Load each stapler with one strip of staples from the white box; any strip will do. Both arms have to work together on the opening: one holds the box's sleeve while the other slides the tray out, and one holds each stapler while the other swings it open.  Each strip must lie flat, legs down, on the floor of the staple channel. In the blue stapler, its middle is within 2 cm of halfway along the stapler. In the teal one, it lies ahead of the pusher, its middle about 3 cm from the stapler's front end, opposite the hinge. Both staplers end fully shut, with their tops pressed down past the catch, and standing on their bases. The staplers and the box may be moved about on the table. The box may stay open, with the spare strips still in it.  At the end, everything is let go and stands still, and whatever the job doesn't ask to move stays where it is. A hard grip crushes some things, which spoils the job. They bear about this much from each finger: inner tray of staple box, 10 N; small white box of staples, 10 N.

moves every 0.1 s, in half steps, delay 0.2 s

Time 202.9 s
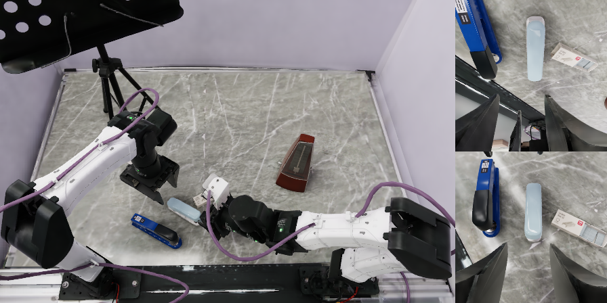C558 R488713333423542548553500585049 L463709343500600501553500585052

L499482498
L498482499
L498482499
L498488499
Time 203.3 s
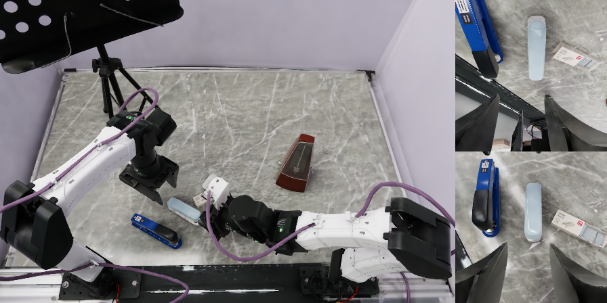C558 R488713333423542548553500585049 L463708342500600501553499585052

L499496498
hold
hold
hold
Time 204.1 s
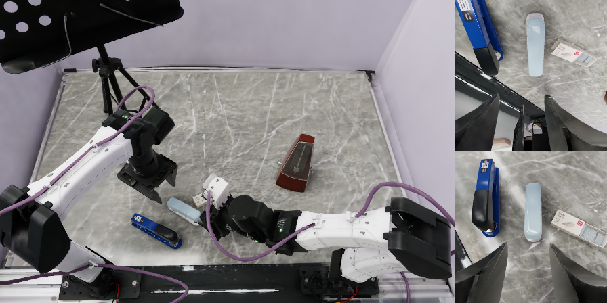C558 R489713333423542548553500585049 L463706342501600503554497584052

hold
hold
hold
hold
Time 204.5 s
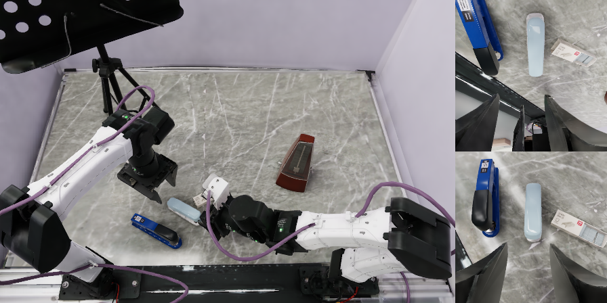C558 R489713333423542548553500585049 L463706342501600503554497584052

hold
hold
hold
hold
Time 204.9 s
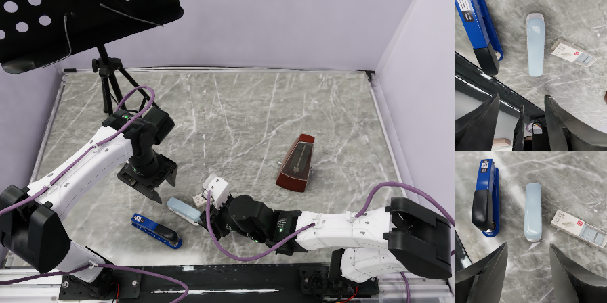C558 R489713333423542548553500585049 L463706342501600503554497584052

done
